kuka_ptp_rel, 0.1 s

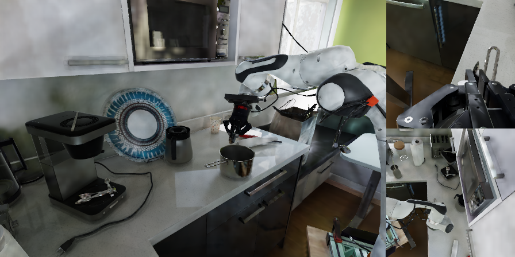R joints -31 21 -14 -86 41 73 51, 507 -235 210, 4 75 -66, 99 -11 -6, 10. Camera 323 539 561, 40 -84 -36, -90 -43 0

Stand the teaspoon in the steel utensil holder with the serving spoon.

PTP_REL {A1 0.38, A2 -0.71, A3 0.41, A4 -1.04, A5 0.52, A6 -0.57, A7 0.73}
GRIP(0.2)
